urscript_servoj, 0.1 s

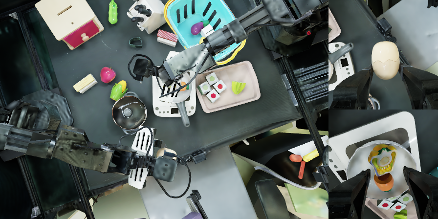R joints 6 26 -6 -3 70 44, -45 -9 77, 5 0 -100, 81 -59 4, 51. L joints -37 -3 22 7 38 -8, -247 105 187, -27 -48 -83, -84 53 -3, 38. Camera -175 61 859, 7 -1 -100, -36 -93 -1
servoj([0.0983, 0.4608, -0.1107, -0.0462, 1.2155, 0.7643]) # right
rq_move(61) # right
servoj([-0.6459, -0.0587, 0.3769, 0.1173, 0.6648, -0.1462]) # left
rq_move(111) # left

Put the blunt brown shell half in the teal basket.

servoj([0.0972, 0.3619, -0.1978, -0.0511, 1.3387, 0.7368]) # right
rq_move(64) # right
servoj([-0.5945, -0.0683, 0.3909, 0.1033, 0.6342, -0.1273]) # left
rq_move(255) # left
